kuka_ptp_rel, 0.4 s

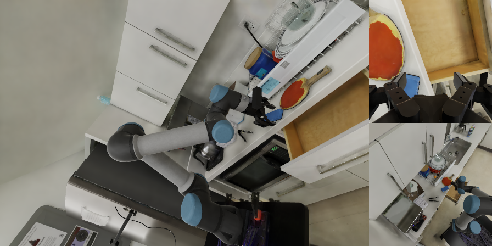R joints -226 -75 124 -145 -83 46, 458 -239 79, 16 2 -99, -99 4 -16, 76. Camera -83 -782 539, 49 86 -15, 31 -33 -89

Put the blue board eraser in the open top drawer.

PTP_REL {A1 11.71, A2 5.36, A3 -8.62, A4 7.54, A5 -5.34, A6 17.42}
GRIP(75.9)
